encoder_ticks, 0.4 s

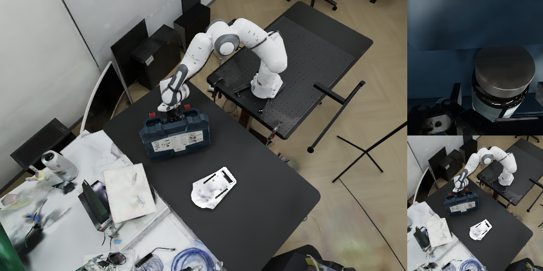R joints -44 52 14 -103 48 142 -133, 582 -224 51, 35 51 -79, -82 58 0, 84. Camera 1028 431 1520, -33 -31 -89, -68 73 0
1544,2636,2211,880,2598,3666,538,84

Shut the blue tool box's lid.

1537,2596,2204,853,2594,3651,554,84
